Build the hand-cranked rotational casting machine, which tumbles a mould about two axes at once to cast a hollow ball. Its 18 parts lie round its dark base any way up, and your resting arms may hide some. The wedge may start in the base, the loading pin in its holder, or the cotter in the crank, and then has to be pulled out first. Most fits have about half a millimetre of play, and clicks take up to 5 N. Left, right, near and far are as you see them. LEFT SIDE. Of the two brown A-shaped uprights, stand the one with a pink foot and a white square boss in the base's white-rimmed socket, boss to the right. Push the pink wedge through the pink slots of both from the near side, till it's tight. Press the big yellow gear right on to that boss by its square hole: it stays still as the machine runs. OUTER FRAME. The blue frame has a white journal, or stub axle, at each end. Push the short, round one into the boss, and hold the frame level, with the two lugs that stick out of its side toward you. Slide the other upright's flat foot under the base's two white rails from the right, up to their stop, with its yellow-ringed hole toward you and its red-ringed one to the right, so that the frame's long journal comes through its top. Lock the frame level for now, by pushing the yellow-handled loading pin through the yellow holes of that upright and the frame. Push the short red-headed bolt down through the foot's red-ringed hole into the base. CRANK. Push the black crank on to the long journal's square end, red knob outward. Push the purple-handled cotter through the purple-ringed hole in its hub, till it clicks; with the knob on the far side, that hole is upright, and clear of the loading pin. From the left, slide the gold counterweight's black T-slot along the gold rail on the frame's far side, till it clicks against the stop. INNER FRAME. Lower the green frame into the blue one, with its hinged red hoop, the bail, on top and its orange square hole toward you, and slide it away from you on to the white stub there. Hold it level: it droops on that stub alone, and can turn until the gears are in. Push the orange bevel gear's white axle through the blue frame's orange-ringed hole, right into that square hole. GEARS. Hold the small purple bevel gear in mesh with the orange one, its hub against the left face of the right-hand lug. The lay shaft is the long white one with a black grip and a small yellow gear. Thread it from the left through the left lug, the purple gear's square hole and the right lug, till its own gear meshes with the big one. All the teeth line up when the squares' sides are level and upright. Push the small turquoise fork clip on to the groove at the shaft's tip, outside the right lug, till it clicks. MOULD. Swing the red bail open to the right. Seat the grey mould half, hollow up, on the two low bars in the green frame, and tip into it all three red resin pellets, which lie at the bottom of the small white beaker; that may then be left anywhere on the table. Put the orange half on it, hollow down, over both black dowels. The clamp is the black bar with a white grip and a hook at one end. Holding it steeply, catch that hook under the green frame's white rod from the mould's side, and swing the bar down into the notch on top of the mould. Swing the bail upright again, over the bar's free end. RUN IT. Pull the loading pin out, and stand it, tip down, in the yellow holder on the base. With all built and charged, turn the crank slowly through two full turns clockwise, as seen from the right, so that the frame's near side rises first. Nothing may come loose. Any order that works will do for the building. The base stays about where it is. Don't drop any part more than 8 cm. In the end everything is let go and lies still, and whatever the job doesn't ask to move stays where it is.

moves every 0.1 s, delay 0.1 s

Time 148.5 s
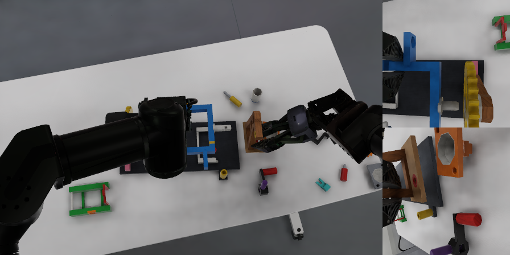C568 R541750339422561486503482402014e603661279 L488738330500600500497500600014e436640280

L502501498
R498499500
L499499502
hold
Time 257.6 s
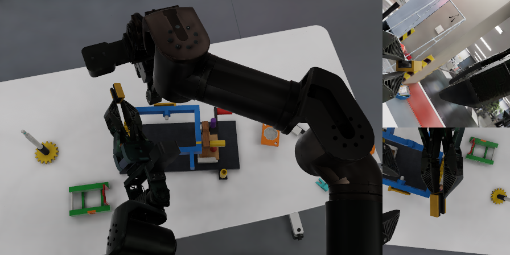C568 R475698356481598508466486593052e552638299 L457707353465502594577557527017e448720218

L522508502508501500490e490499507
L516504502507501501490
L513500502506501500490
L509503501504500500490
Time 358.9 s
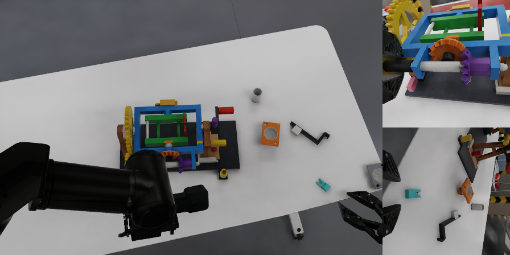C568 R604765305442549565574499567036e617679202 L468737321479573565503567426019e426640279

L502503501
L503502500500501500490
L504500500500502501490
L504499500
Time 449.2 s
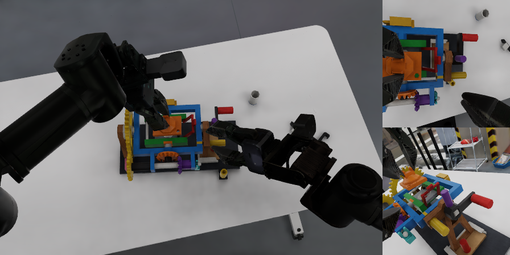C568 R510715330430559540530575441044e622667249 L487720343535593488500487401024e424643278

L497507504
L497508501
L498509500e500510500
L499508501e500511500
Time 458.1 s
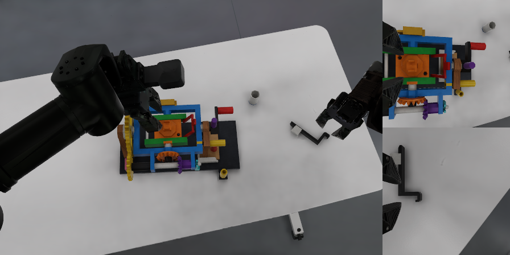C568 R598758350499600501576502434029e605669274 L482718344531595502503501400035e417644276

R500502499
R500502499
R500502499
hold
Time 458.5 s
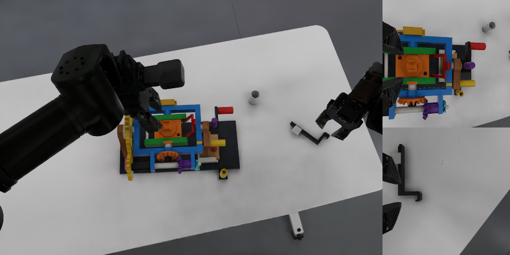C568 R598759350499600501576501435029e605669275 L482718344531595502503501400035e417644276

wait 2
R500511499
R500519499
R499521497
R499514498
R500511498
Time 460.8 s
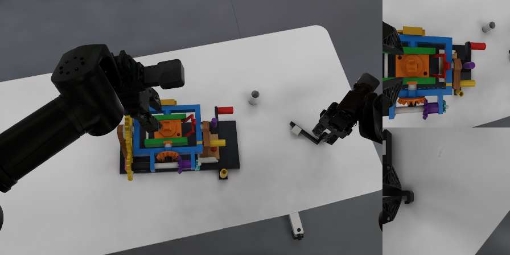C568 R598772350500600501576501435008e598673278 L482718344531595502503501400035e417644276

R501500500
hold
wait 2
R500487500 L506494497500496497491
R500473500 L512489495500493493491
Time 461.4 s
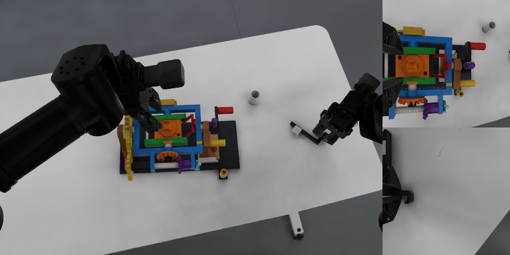C568 R598771349500600501576501435008e599673277 L483718344531595502504501400034e417645276

R497464502503503502493 L514487495500492491493
R494463501505505503493 L513490495500492491500
R494464498505505503493 L513490495500492491500
R496479498503503502493 L508494496499495494500
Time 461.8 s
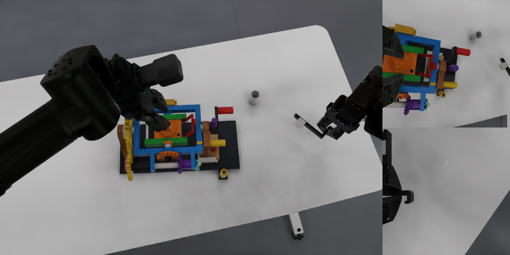C568 R597758350498600505572505431008e608669271 L488713343542591507516500401027e413647274

R496478499503504503493 L507495497499495494500
R493471498505506505493 L508494497499493492500
R493462499507508505493e523475476 L509492496498492490500
R496478498504504503493e514483486 L506495498499495494500
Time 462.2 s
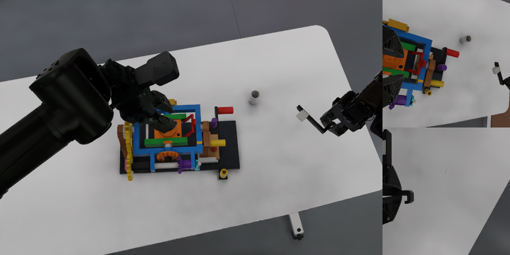C568 R594747349493599511566513426008e616664263 L492710342550586510525496403027e411650273

R495478498504504503493 L506495498499495494500
R492470499506508506493 L509493496498492491500
R494467499507508506493 L508493496498492490500
R492469497507508506493 L509492496497492489500
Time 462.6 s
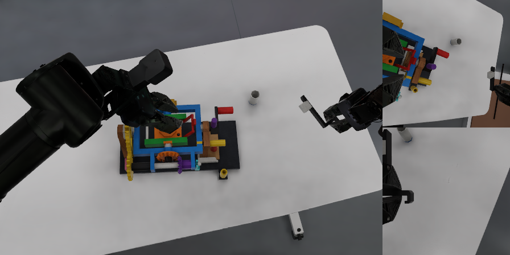C568 R592736349487597519557523421008e622656256 L495707341558580514534491406027e409656271

R487468496507509507493 L510491496496491488500
R490473496505507506493 L508493497497493490500
R486475495505507507493 L509493497497493490500
R481474496509508504493 L511492496496492488500
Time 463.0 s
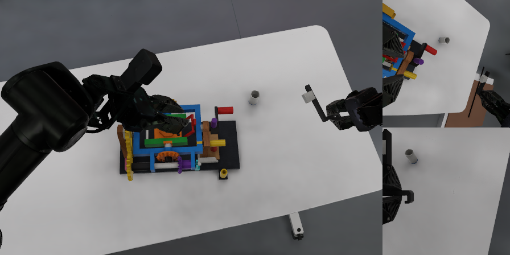C568 R588725348481594530544535417008e626648248 L499703339568571518542482411027e407663269

R487482495507504502493 L506495497497495492500
R493492495502501503493 L501500498499499497500
R499496500498502506493e501512495
R496492501499502506493e501518495 L501500500500499498500
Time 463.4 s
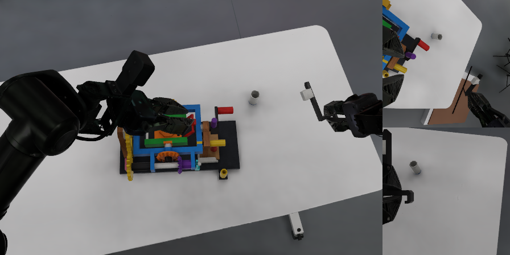C568 R584720346481591537538542418008e628644243 L501701338573565519545475414027e407669267

R484483499502506510493e501529487 L507495499497495493500
R471475497505510514493e501538479 L511491496495492488500e497518491
R465476497506509514493e500540480 L509493496496494490500e496513491
R449476495508509517493e497547480 L508494498496494490500
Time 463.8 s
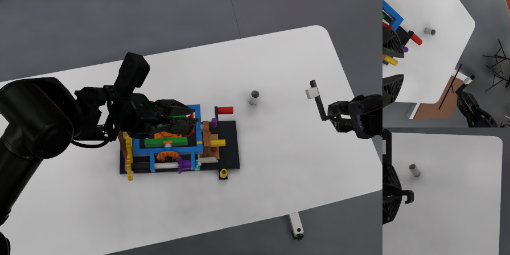C568 R585717345479590539531544416008e628649239 L504699337579558522547467418027e406673265

R440477494510510519493e494551480 L512489497495493487500
R451482495508506514493e493541487 L510493496496495490500
R462489494506504511493 L515496498496496491500
R467493494506508511493 L522494499495495489500
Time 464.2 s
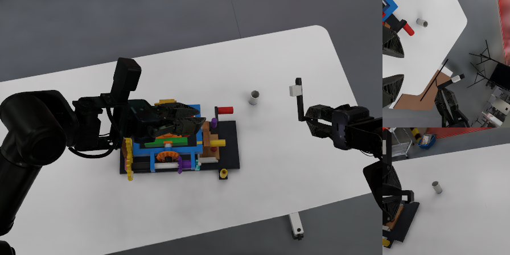C568 R568711342468580550511556418008e627664232 L508695337584547526548456424027e407680261

R470497492504506509493e488535490 L518498498496496491500
R469498491504504509493e483543491 L514504502498498496500
R464497493505506513493 L514506504
R466498491504505511493 L513507504
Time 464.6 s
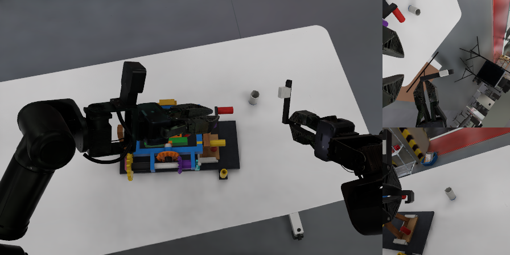C568 R557710339463572559494561421008e622677228 L516694337588539528546448428027e411685260

R468499491504504509493e476539491 L506505503
R465500491504505510493e469545490 L501503502
R459501489503505513493 L499502502
R463502491503503510493 L499502502
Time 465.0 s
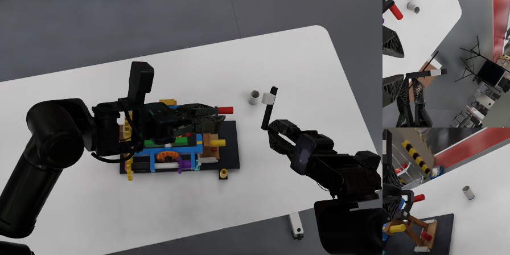C568 R544711336459563566479564426008e613691224 L518695337588539527546448428027e413685261

R470505492503502508493 L499502502
R476505493502502506493e479520490 L499502502
R480506493501502505493e480518491
R482504494501501505493
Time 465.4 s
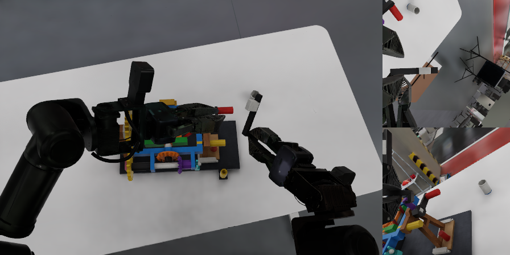C568 R534713333456556570469564429008e606699221 L518696338588540528546448428027e413685261

R488502496500500503493
R491503497500500502493
R493502499
R493503498501501502493e490507495
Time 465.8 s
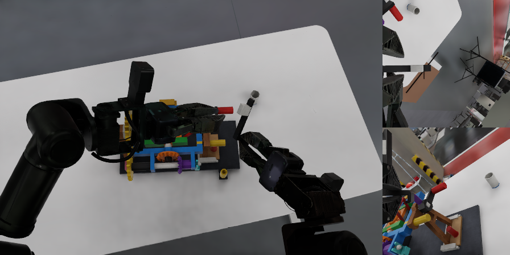C568 R529714331454554570466563430008e603702219 L518696338587540528546448428027e413685261

R493503498e489508494
R492504497
R493503498500500502493
R496501500
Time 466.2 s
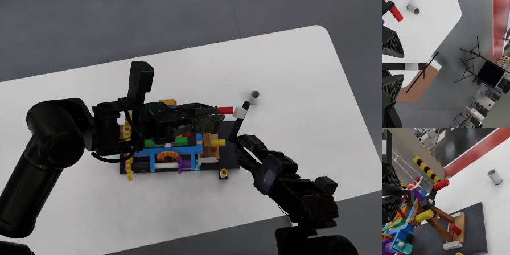C568 R526715330454553571465563431008e600704217 L518696338587540528546448428027e413685261

hold
hold
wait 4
L509504502
L516507504
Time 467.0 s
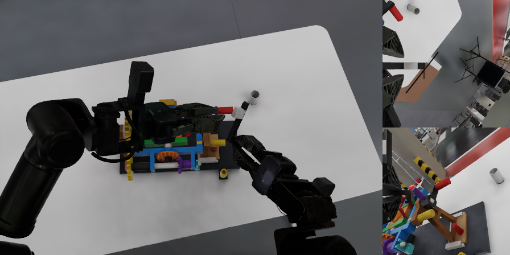C568 R526716330453552571464563431008e600704217 L518696338587540528547448428027e413685261

L518507502499501499500
L510504501
L507503502
L509503502
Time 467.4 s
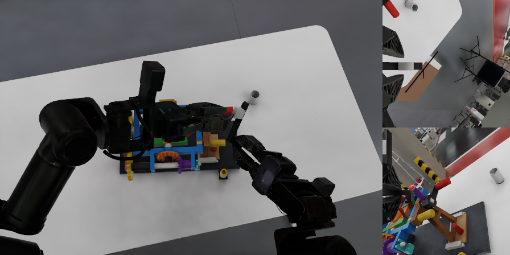C568 R526716330453552571464563431008e600704217 L523698340588539528546448428027e417686263

L508503501
L507502500e500494504
L507502501e500493504
L506504501
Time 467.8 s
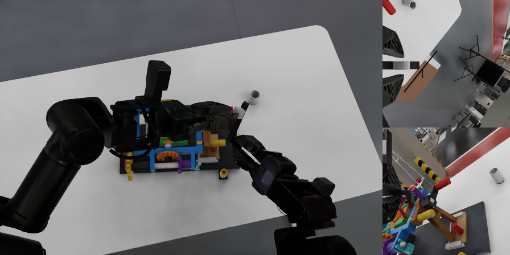C568 R526716330453552571464563431008e600704217 L526699340588539527546447428027e418685264

L505503501
L505502501
L505502501
L504501500
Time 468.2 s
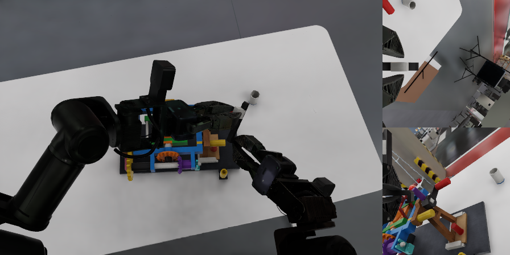C568 R526716330453552571464563431008e600704217 L528700341588539528546448428027e419685264

L502500499
L501499500500501500478
L501499500500501500478e499496502
L501500500500500501485
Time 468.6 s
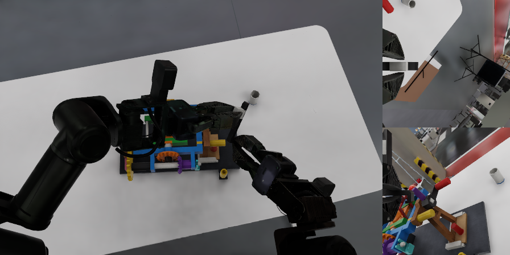C568 R526716330453552572464563431008e600704217 L529701341588539527545448428017e419684265

L500500499500500500492
L500500499500500500492
L500500499500500500492
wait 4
R500500500500500500514
R500500500500500500510
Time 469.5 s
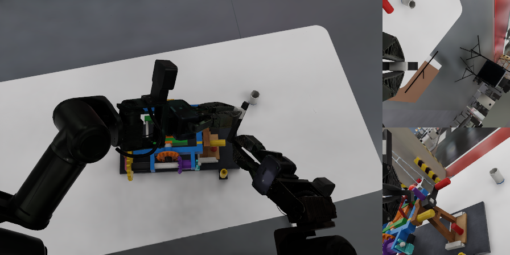C568 R526716330453552571464563431008e600704217 L529701341588540527546448428014e419684265

R500500500500500500508
hold
hold
hold
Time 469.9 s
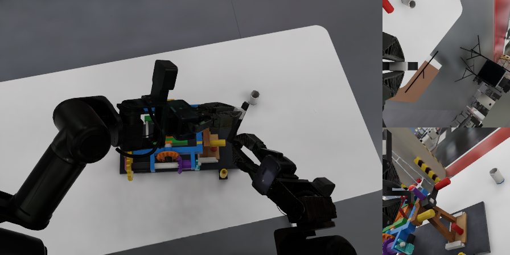C568 R526716330453552571464563431016e600704216 L529701341588540527546448428014e419684265

hold
R502498498
R503497496
R503497494
R503497494
R505494491
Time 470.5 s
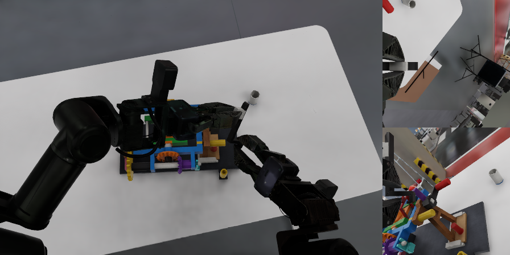C568 R527714329453552572464563431016e600703214 L529701341588540527546448428014e419684265

R507492489e496500486
R509490485e495499480
R512488483
R510490486
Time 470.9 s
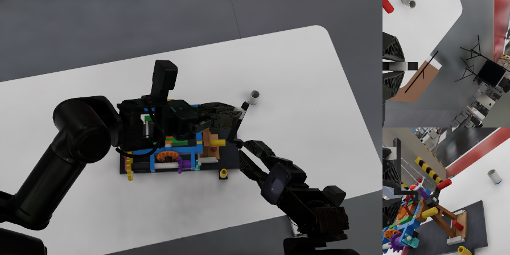C568 R530711324453552571464562431016e599703209 L529701341588540527546448428014e419684265

R507493490
R503497495e494502492
R501499498e494503496
hold
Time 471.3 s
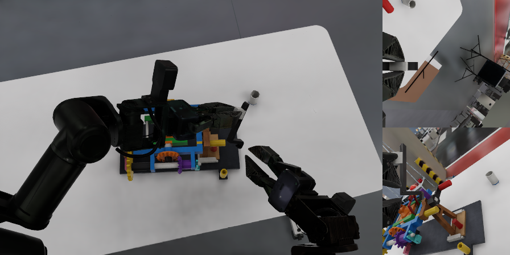C568 R532708320453552571464563431016e599701204 L529701341588540527546448428014e419684265

hold
hold
R488503500501498497514 L490493501502502500490
R475505499502495494514 L480485502505504499490
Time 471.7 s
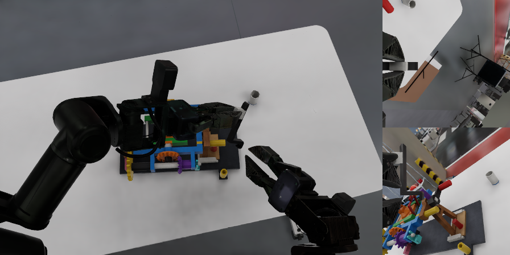C568 R532709320454552572464563431018e599702205 L528700341588539526545448428014e418684265

R466505498503492492511 L469486506508505499490
R466505498503491491500e498509529 L465490506510506498490
R470505498502492492500e491511523 L468495505509505499490
R469505498503491492500 L468498503510506499490
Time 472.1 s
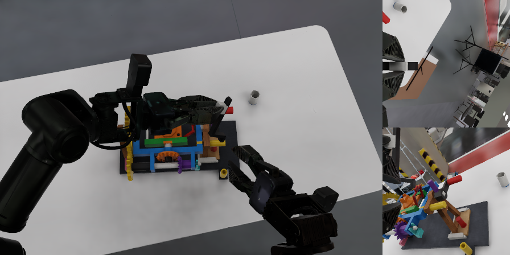C568 R521711320453555569479569431030e600703215 L517695342591534523537455419014e409680263

R468505499504489490500 L466498503512508498490
R477504499503492492500 L474502504508505499490
R478503499503492492500e491507516 L474503504508505498490
R473505498504490490500e488508519 L469502503512507497490
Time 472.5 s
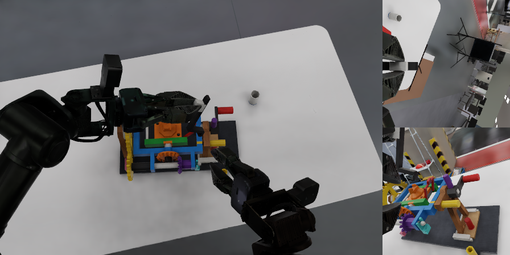C568 R510713319452557566496574433030e598706224 L505693342594528518527467410014e402679259

R480503500503493493500 L473506506508503499490
R479504500503492493500 L475507504507504498490
R474504500504490491500 L470503502511507496490
R480503500503493493500 L473507505507503498490
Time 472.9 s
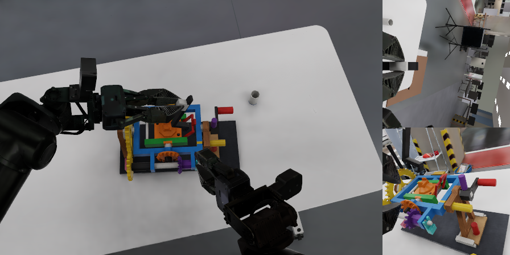C568 R501715318451560564513577438030e594708230 L495693343597521513517481403014e399679256

R481502500503493494500 L474509505507502498490
R476504499504491492500 L470508503510505497490
R478503500504492492500 L469512506508503497490e505510497
R478503500503493494500 L477516506506501498490e509512499
